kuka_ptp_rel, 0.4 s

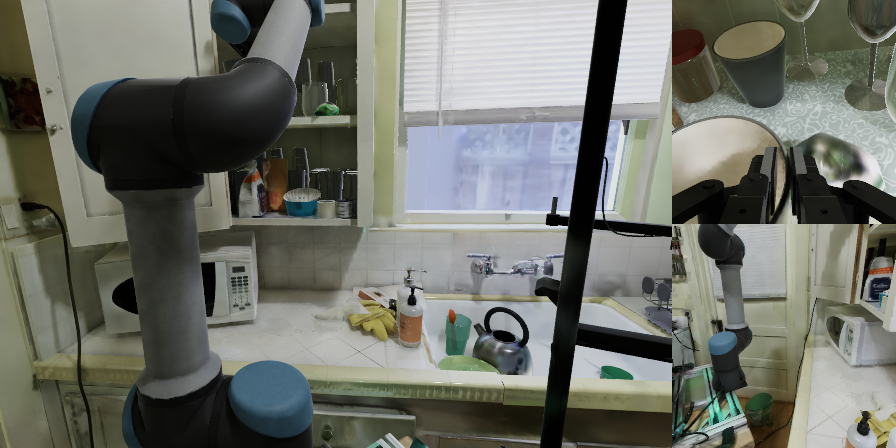R joints -220 -89 51 -110 -81 5, 549 -233 810, 75 -42 -51, -56 -81 -16, 8. Camera -412 160 573, 81 -55 -22, -56 -83 -2

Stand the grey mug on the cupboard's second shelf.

PTP_REL {A1 0.68, A2 3.06, A3 -2.72, A4 -0.40, A5 -0.59, A6 0.35}
GRIP(0.2)
